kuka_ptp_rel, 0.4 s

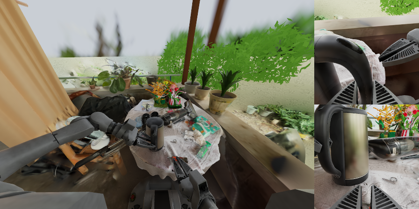R joints -141 -13 -13 -136 -9 8 -3, 162 -80 101, 91 28 -30, 30 -95 2, 15. L joints 61 69 25 -114 -38 9 -63, 229 53 153, -5 -86 -50, -100 6 0, 25. Base. Camera -115 26 625, 87 0 -50, 0 -100 0

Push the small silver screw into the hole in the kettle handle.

R: PTP_REL {A1 4.18, A2 -5.96, A3 8.16, A4 -21.18, A5 -6.35, A6 -36.00, A7 11.17}
R: GRIP(14.2)
L: GRIP(17.2)
